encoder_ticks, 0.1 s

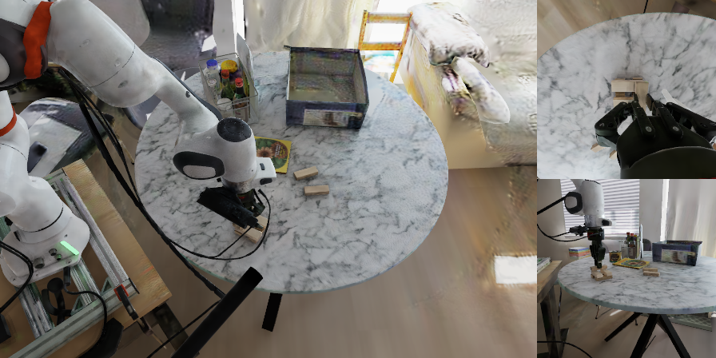R joints -23 15 -9 -139 8 155 -59, 415 -266 55, 0 0 -100, -34 94 0, 24. Camera 131 -729 942, 38 47 -80, 78 -63 0
1784,2215,1950,469,2138,3807,1376,24

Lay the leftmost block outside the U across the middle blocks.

1785,2222,1949,479,2135,3803,1378,12
